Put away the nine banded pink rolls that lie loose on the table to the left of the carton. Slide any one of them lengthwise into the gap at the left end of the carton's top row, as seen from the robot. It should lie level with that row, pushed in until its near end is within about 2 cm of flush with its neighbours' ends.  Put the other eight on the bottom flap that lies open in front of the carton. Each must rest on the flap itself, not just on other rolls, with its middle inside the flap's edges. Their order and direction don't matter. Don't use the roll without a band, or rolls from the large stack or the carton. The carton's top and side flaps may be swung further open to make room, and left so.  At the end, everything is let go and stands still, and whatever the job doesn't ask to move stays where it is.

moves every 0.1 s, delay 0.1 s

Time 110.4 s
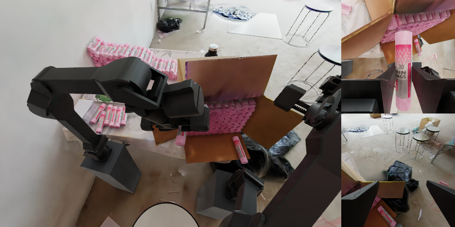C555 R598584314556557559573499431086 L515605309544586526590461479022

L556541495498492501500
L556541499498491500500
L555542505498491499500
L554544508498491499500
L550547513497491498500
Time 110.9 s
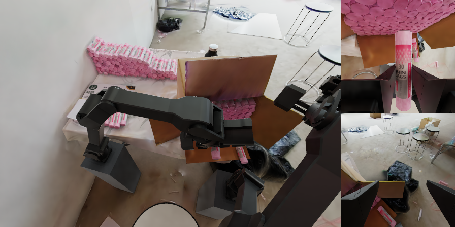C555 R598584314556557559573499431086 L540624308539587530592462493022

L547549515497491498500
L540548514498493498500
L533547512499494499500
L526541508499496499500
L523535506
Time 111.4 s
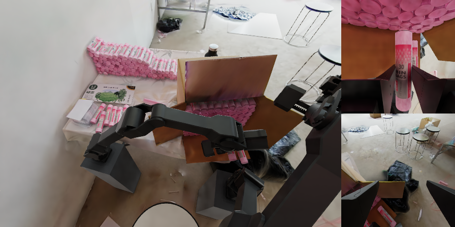C555 R598584314556557559573499431086 L560649315536587532591460506022

L518527503
L516519501
L508510501
L503503500
hold
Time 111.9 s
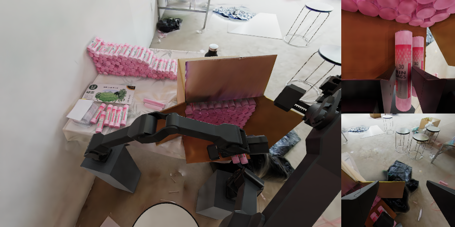C555 R598584314556557559573499431086 L567660316536587532591459508022

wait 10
L500499500500500500514
L500499499500500500512
L493487499500500500508
L487477499
L479462497
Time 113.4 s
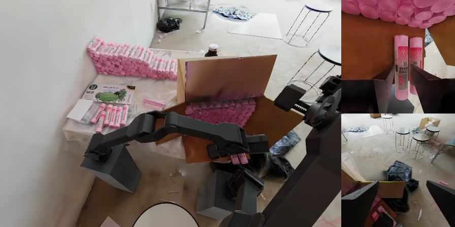C555 R598584314556557559573499431086 L565655316537587532591459507035

L473454497501501501500
L465446496502503501507
L460442496502505500507
L454445497502505501500
L452446498503505500500
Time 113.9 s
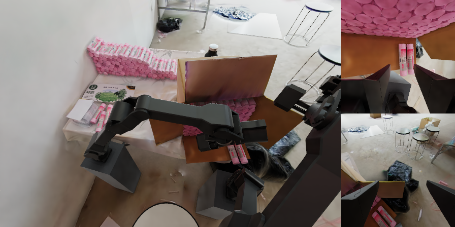C555 R598584314556557559573499431086 L548628314538587532591459501039

L449449501503505500500
L448452503503506501500
L446454507502506500500
L444456509502506500500
L443460514502505499500
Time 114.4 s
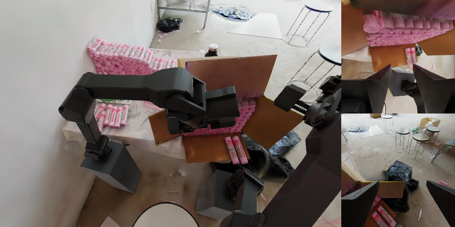C555 R598584314556557559573499431086 L522603317542585532591459491039

L442463518502505499500
L440474526502504501500
L438484531502503503500
L440504534501502507500
L443518535500501509500
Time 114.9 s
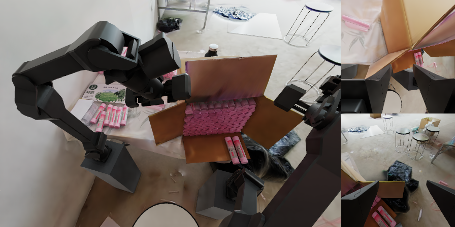C555 R598584314556557559573499431086 L495592329542585531591461485039

L446533534498500512500
L450540532497500512500
L453546530496498512500
L455548530496496510500
L455549530497495510500
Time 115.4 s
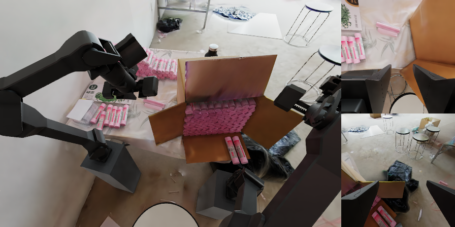C555 R598584314556557559573499431086 L470609345525593527597477487039

L456549530498494510500
L457547530499494511500
L457545529500494510500
L463542523500494509500
L468540518501495508500
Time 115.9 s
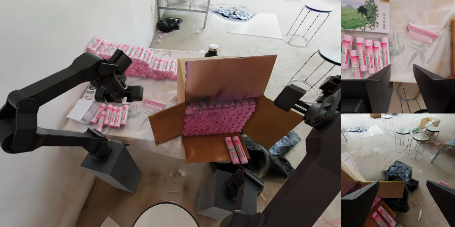C555 R598584314556557559573499431086 L449632360507596526600493498039

L480536510500497505500
L488534505500498503500
L496520501
L498507500
hold
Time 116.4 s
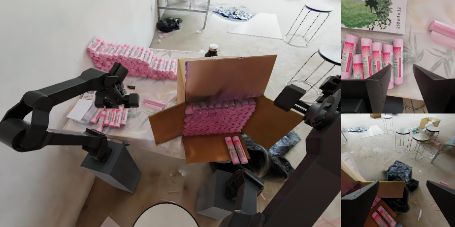C555 R598584314556557559573499431086 L441647364500596527600500502039

hold
hold
L500508500
L501515502
L501524502500501501500
L502527502
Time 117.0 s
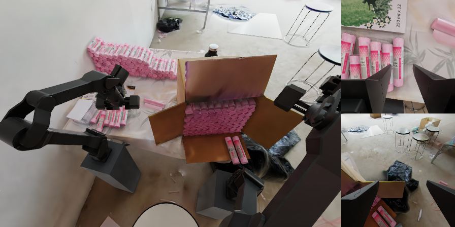C555 R598584314556557559573499431086 L441652364500596528600500502039

L503528501
L504525501
L504521500
L504517500
L503511499
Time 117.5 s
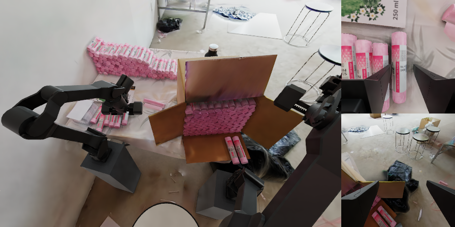C555 R598584314556557559573499431086 L443663365499596528600500501040

L500505499
L499503499499500500476
L500502500499500500476
L500501500500500500490
L500499500500500500495
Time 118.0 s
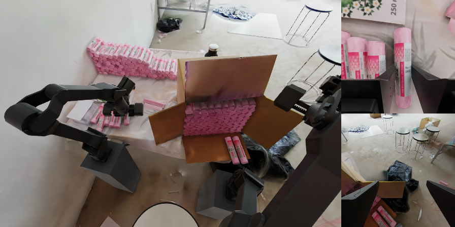C555 R598584314556557559573499431086 L443664365499596527600500502022

L500489499500500500495
L500479500500500500495
L501467500500501500505
L500462500
L500475500
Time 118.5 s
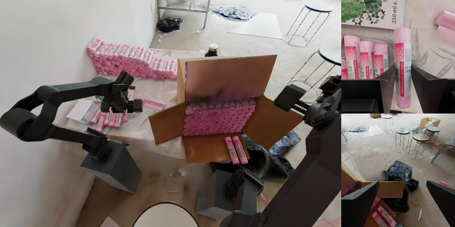C555 R598584314556557559573499431086 L443655365499596527600501501022

L500492500
hold
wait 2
L507483495500502498500
L514467490500503496500
L523452479501506493500
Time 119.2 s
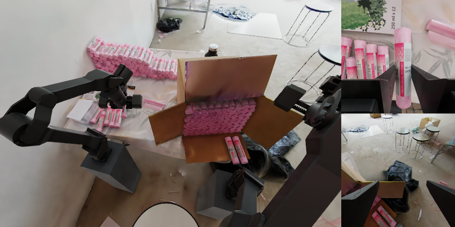C555 R598584314556557559573499431086 L445647364501596527600499499022

L528448471500508492500
L530445464501510491500
L529446461501510490500
L528445460502510489500
L527445460502509489500
